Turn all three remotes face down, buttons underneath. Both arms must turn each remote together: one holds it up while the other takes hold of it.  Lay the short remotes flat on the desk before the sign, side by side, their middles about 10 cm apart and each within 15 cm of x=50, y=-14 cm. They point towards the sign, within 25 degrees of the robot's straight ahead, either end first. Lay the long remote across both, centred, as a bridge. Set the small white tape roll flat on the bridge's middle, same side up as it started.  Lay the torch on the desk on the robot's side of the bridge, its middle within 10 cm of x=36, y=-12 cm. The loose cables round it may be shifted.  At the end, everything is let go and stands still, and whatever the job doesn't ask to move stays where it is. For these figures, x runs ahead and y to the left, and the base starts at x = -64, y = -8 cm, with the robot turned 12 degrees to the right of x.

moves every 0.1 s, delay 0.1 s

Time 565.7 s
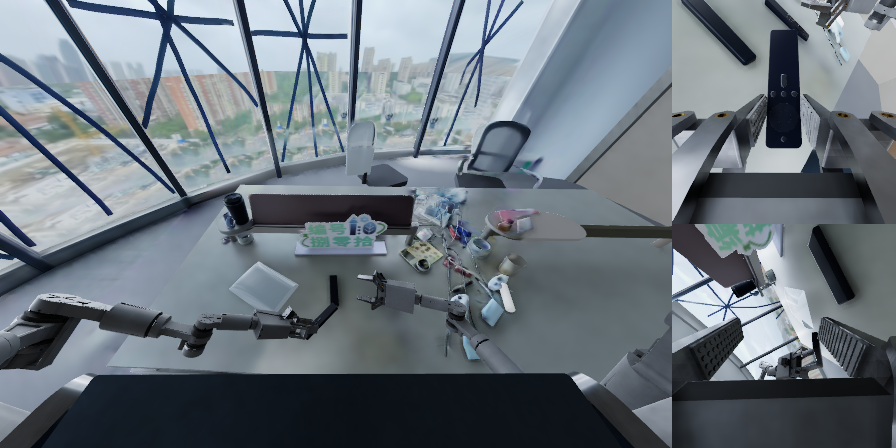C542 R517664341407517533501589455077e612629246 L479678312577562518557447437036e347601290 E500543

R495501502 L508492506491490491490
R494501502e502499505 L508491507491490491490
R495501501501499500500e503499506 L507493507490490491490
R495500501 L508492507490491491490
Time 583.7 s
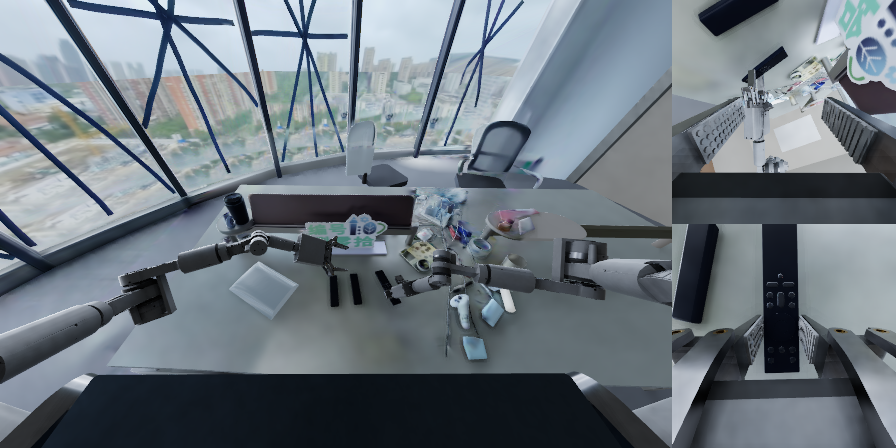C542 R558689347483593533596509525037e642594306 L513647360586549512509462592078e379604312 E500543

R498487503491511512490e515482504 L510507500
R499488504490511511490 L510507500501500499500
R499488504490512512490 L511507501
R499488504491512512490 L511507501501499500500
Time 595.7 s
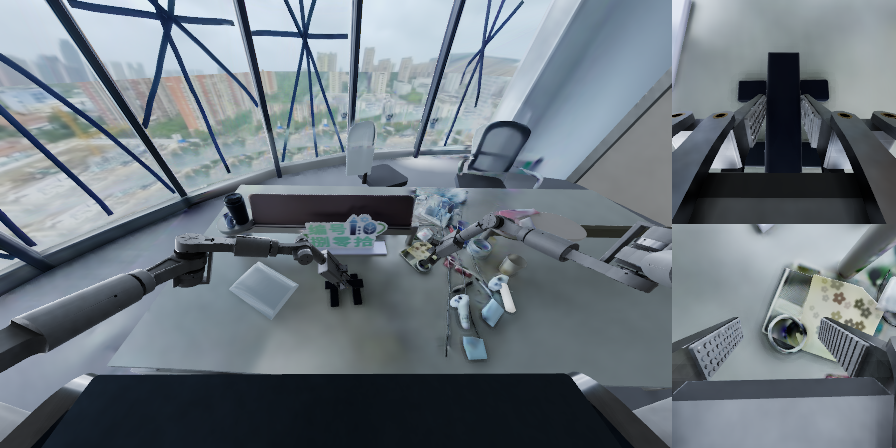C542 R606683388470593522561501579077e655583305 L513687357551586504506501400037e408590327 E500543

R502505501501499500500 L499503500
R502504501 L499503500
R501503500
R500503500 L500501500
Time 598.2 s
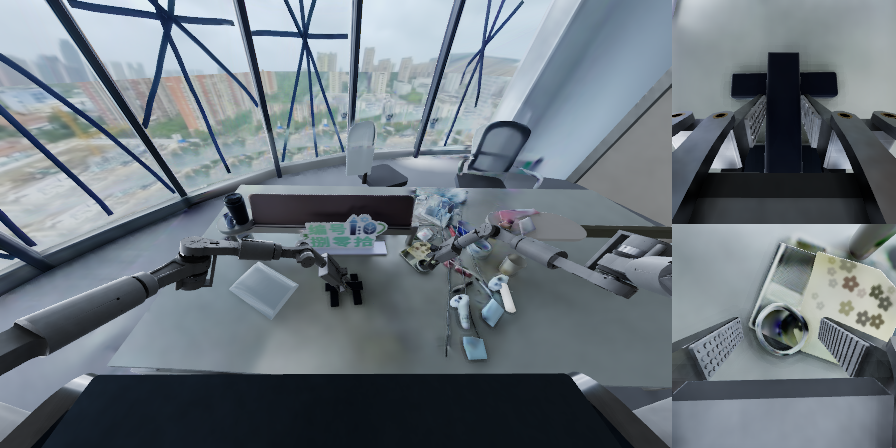C542 R609693389470593522560500580077e651589304 L513692358551586504505501400037e411591325 E500543

R500504500 L500502500
R500504500 L500502500
R500504499 L500502500
R500505499 L500502500
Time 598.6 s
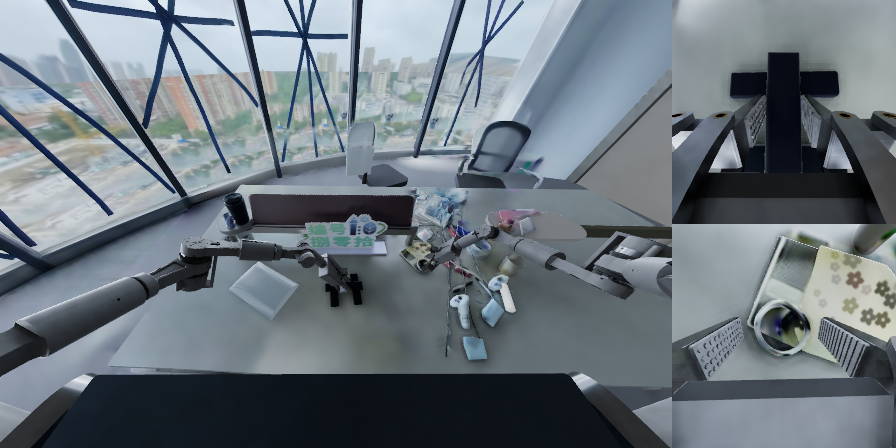C542 R609695389470593522560500580077e650590304 L513693358551586504505501400037e411591325 E500543

R500505500 L500502500e503496502
R500504500 L500502500e503496502
R500503500
R500503500 L500501500
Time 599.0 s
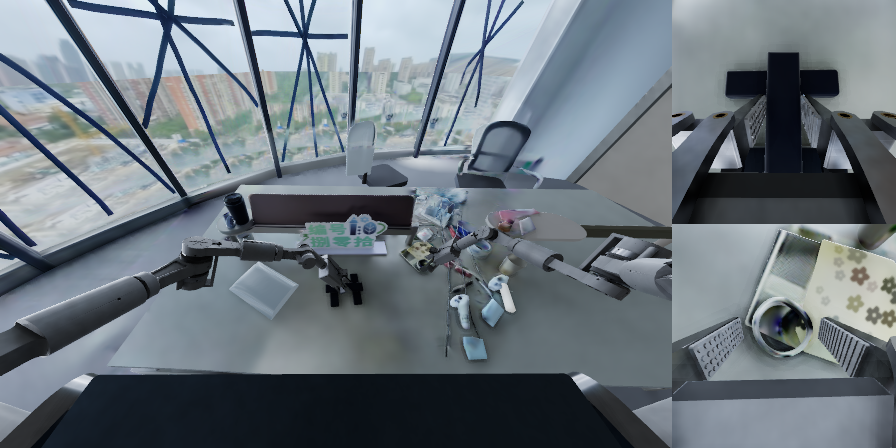C542 R609697388470593522560500580077e649590304 L513694357551586503505501400037e412591325 E500543

R500503499 L500502500
L500501500
hold
hold
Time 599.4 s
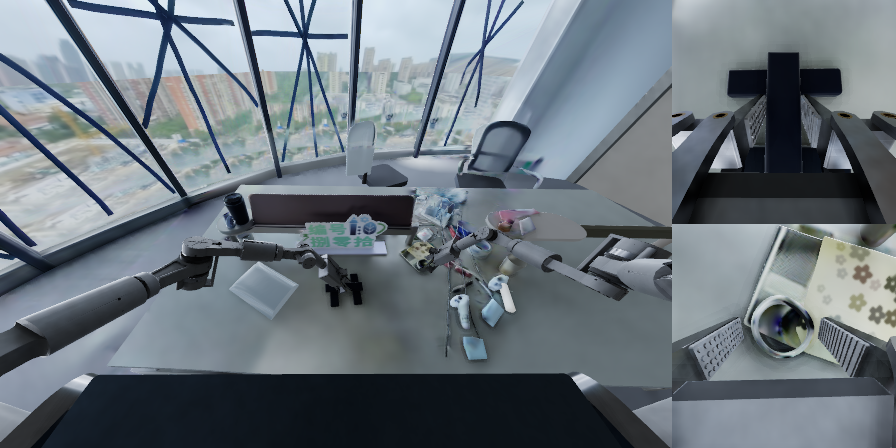C542 R609698388470593522560500580077e649591304 L513694358551586504505501400037e412591325 E500543

hold
R500500499500500500495 L500499500500500500540
R501500499500500499495 L500499500500500500540
R501500499500500500495 L500499500500500500540
R500499500500500500490 L500498500500500500524
R500500500500500500490 L500498500500500500508
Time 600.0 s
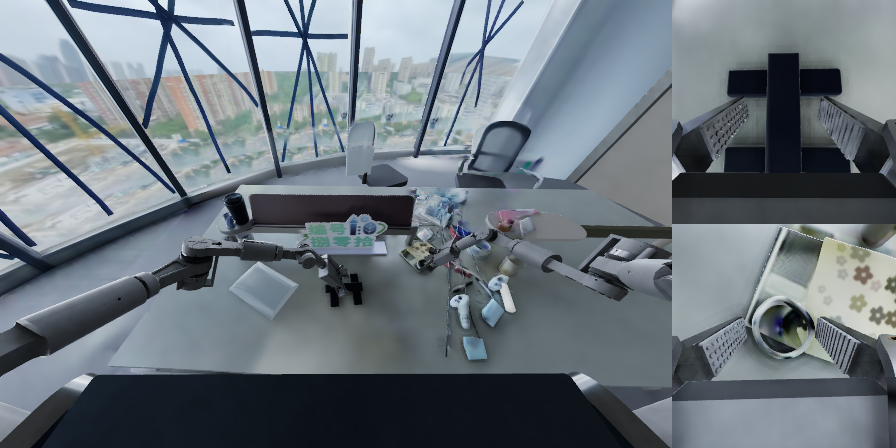C542 R609698388470593522560500580071e649591304 L513694357551586503505501400078e412591325 E500543

R500500500500500500490
R500499499500500500490 L499494500
R500497500500500500495 L498489500
R500494500500500500495 L495487500
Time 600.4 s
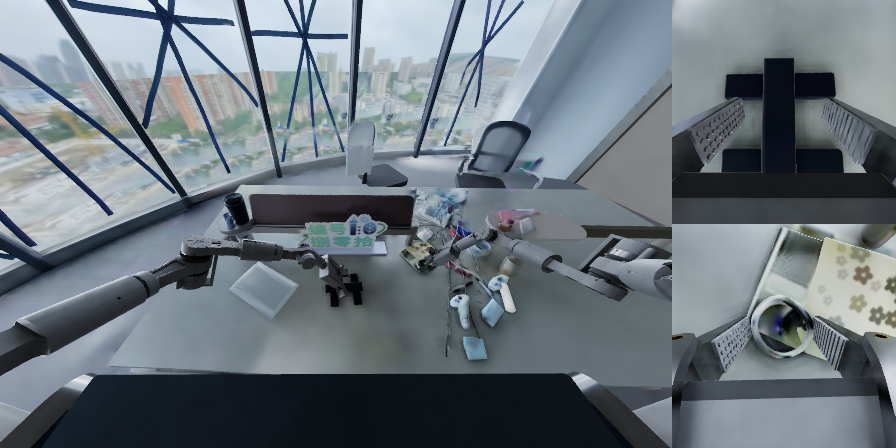C542 R609697388470593522560500580065e649591304 L513692357551586503505501400078e411590326 E500543

R500493500500500500495 L492487500
R501494500500500500505 L492489500
R501493500 L491491500
R501492500 L489491500
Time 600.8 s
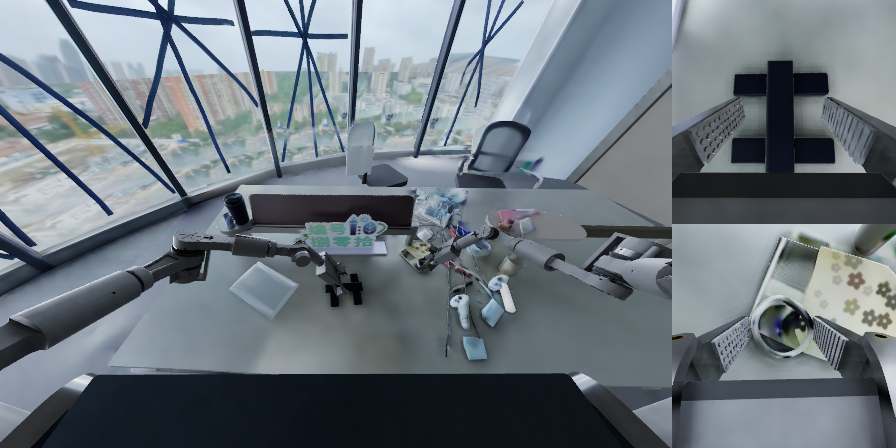C542 R609694389470593523560500580065e650589304 L510688356551586503505501400078e405587328 E500543

R500492500 L488491500
R500493500 L488491500
R500493500 L488491500
R501493500 L488491500
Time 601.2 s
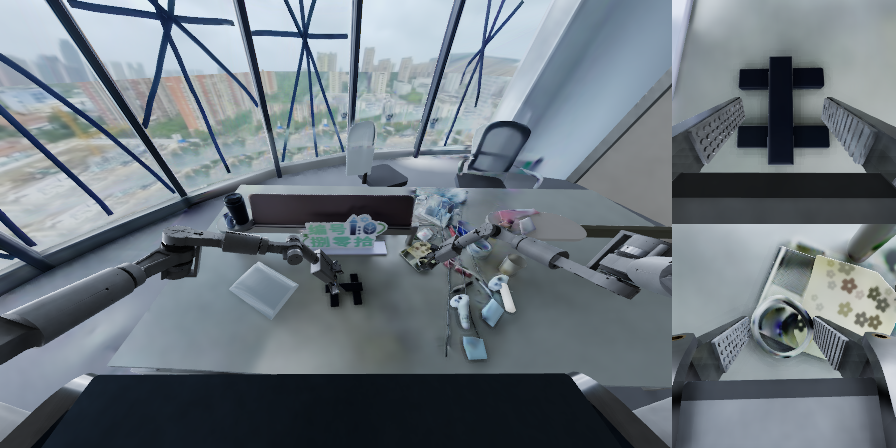C542 R608691389470593523560500580065e652588304 L506684356551586503505501400078e400585330 E500543

R501492500 L488491500
R500494500 L492494500
R500495500 L491495500
R500494500 L488495500
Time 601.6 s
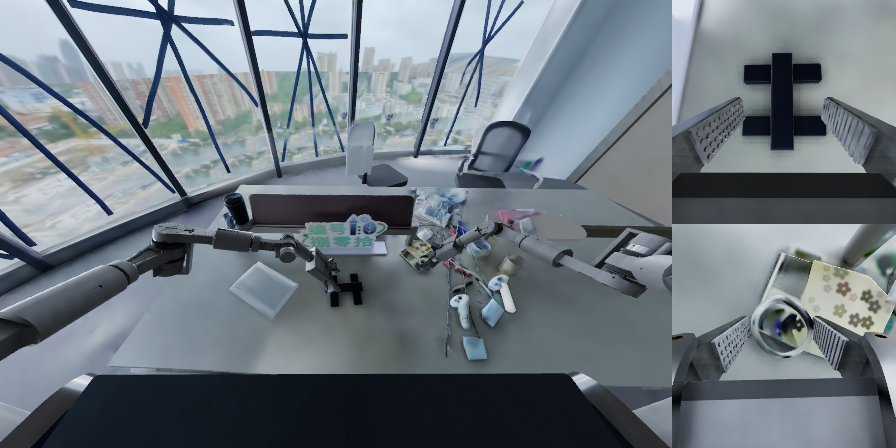C542 R609689389470593523560500580065e653586304 L502681356552586503505501400078e394583331 E500543

R501493500 L486494500
R501492500 L487494500
R500492500 L487494500
R500493500 L487494500
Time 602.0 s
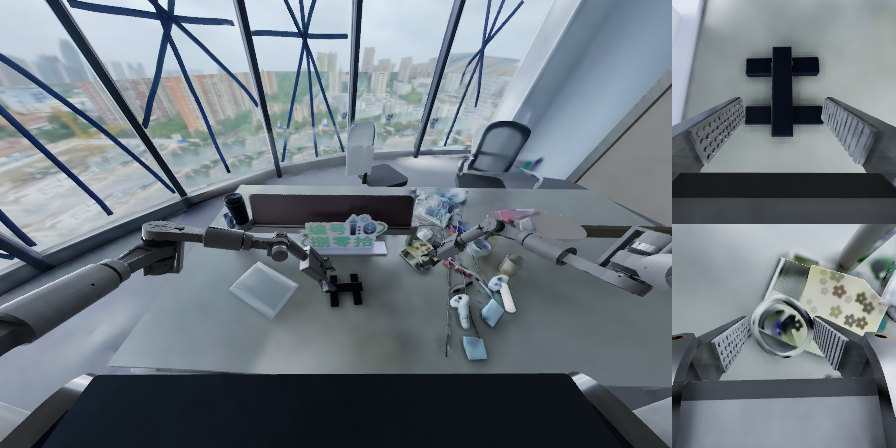C542 R609686389470593523560500580065e654585304 L496679356552586503505501400078e389582331 E500543

R500493500 L487494500
R500494500 L490495500
R500497501 L491496500
L491497499
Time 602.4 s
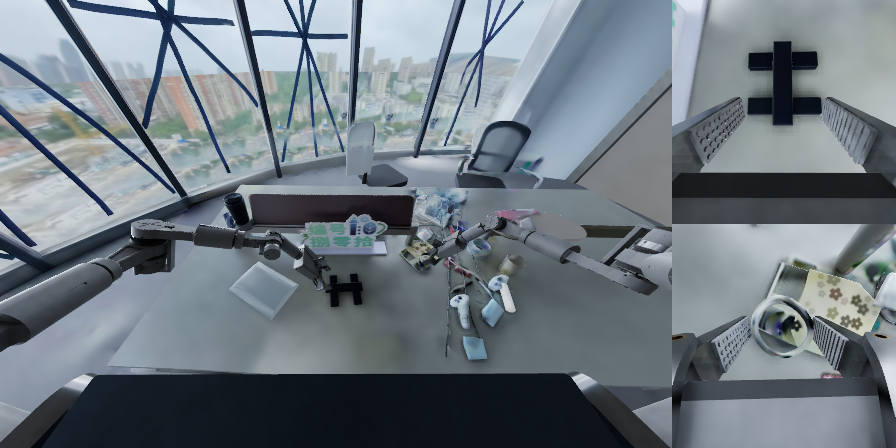C542 R609684389470593523560500580065e655584304 L492677356552586503505501400078e384581331 E500543

L491497499
L492497500
L493497500
L494497500
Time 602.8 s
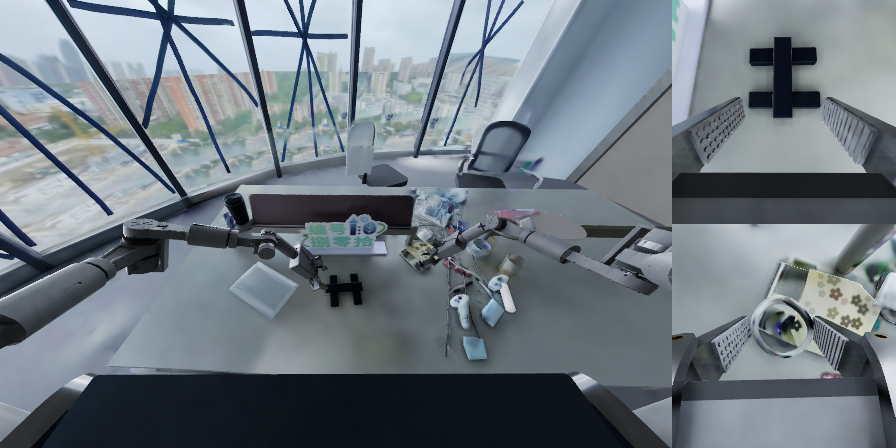C542 R609684389470593523560500580065e655583304 L488676356552586503505501400078e381580330 E500543

L495498500
L495498500
L495498499
L495498500
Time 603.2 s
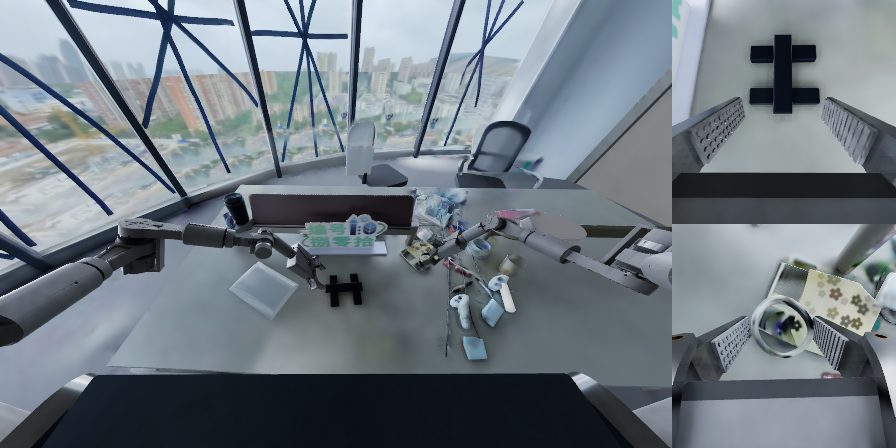C542 R609684389470593523560500580065e655583304 L486675355552586503505500400078e379579330 E500543

L495498500
L496498500
R500499500 L496498500
L495498500
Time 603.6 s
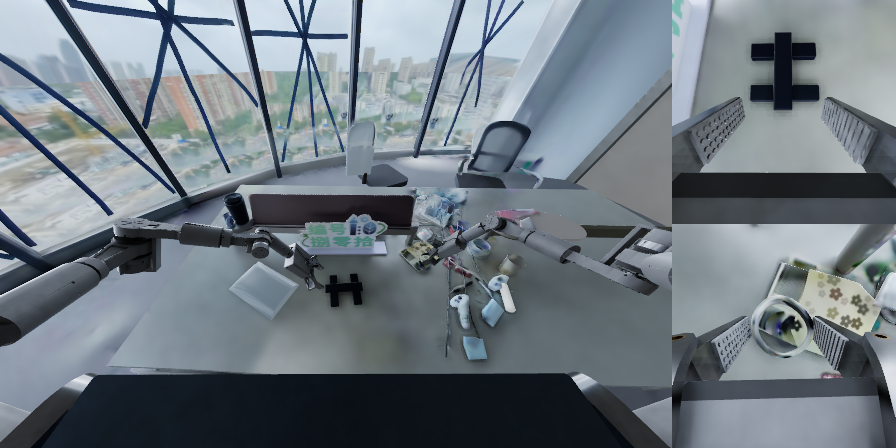C542 R609684389470593523560500580065e655583304 L484675356551586503505501400078e377579330 E500543

L495498499
L496498499
L496498500
L496498500
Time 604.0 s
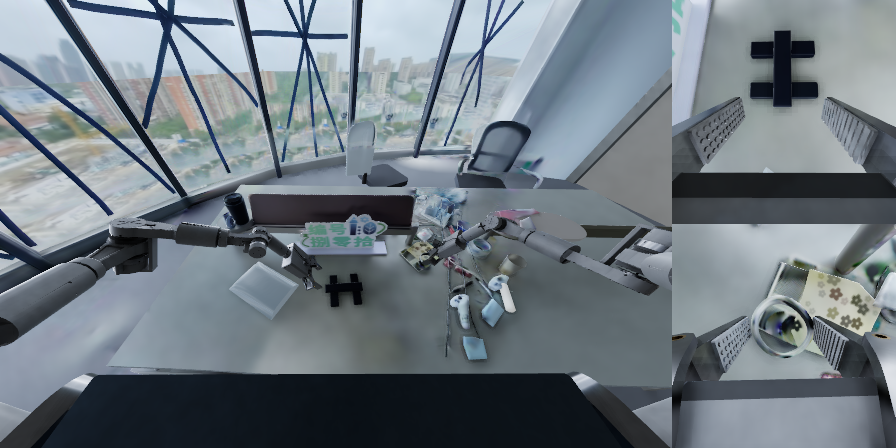C542 R609684389470593523560500580065e655583304 L483674355552586503505501400078e375579330 E500543

L497499500
hold
hold
hold
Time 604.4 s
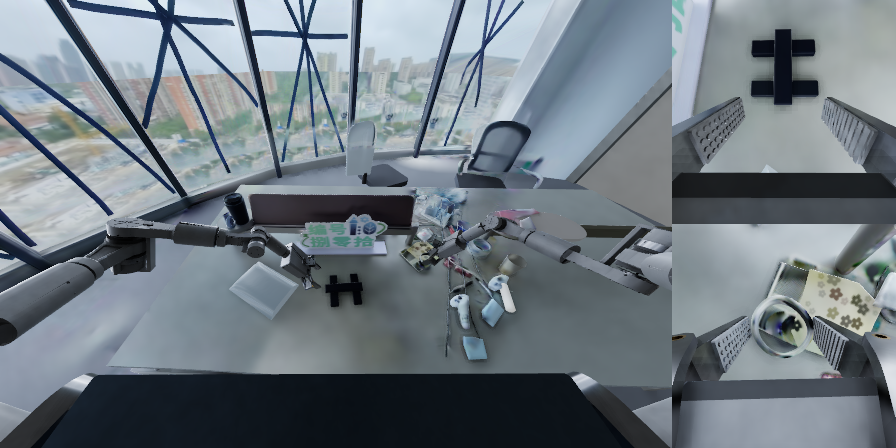C542 R609684389470593522560500580065e653585305 L482674355551586503505501400078e375578330 E500543

R485502497499498500500e494503503
R445508489497491502500e478512512
R395511477496482503500e457522522
R357506467497475503500e437526529
R339494458499470503500e422522532
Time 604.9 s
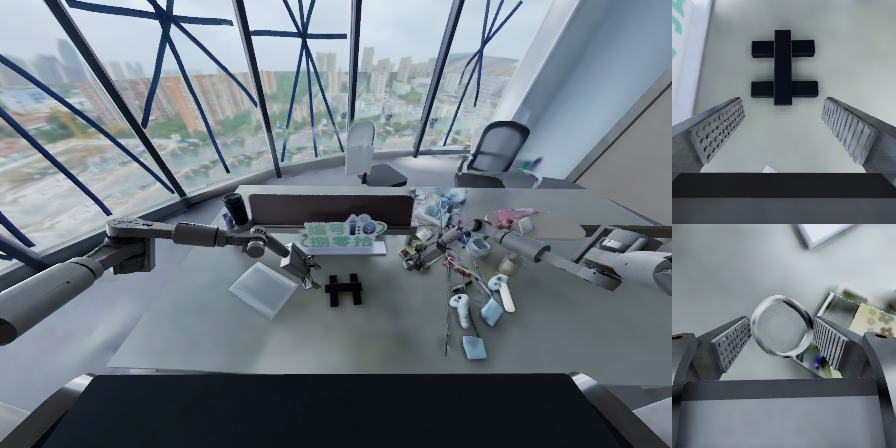C542 R572689379465593510541506591065e641590311 L482674355551586503505501400078e374578329 E500543

R403492474500482502500e451511519
R410486471502482501500e449506517
R394481459504476499500e434504519
R392475456505476500500e431501516
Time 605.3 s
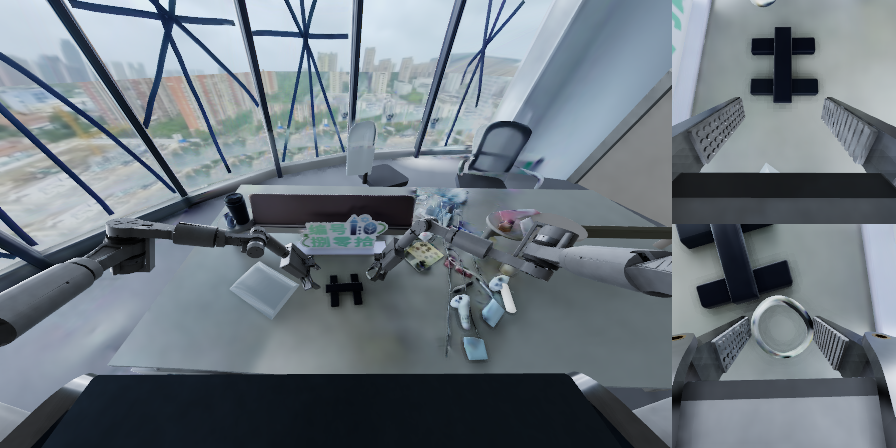C542 R526684363462593499508504600065e618595319 L482674355551586503505500400078e374578329 E500543

R436481474504485500500e456497510
R474492490501494500500e482498504
R495498498
hold
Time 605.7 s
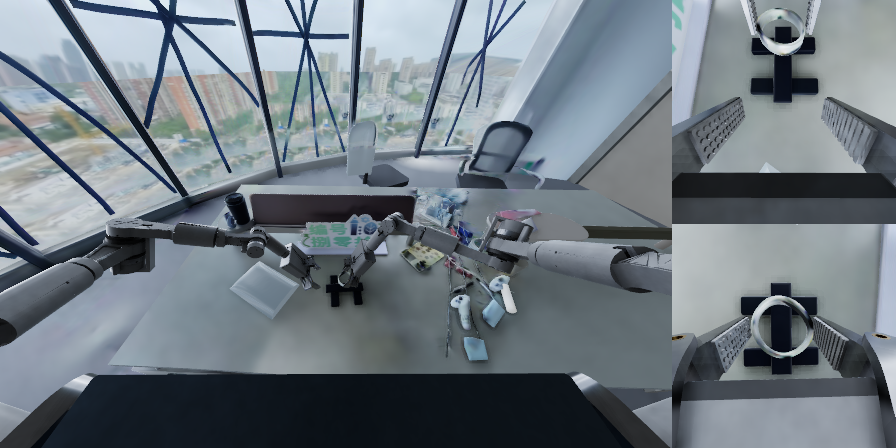C542 R509678358463593497495501600065e603595323 L482674355551586503506500400078e374578329 E500543

hold
hold
R500506500
R500510500
R500511500
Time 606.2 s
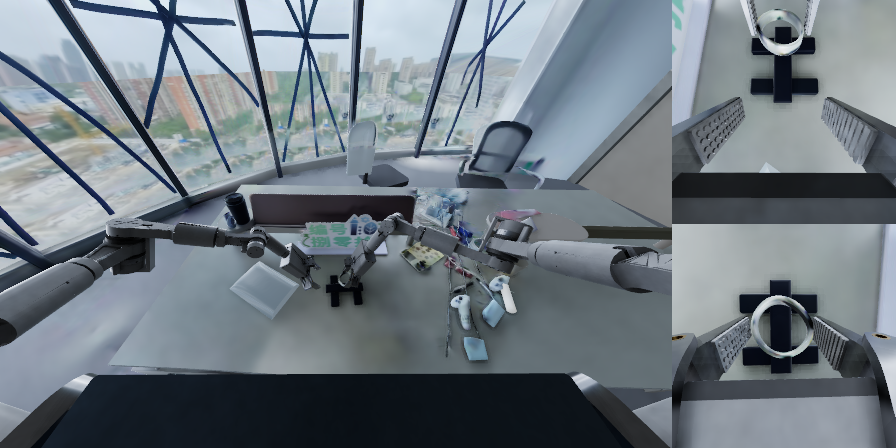C542 R509680358463593497496501600065e603595323 L482674355551586503506500400078e374578329 E500543

R500510500
R501505499
R500504499
R500507500
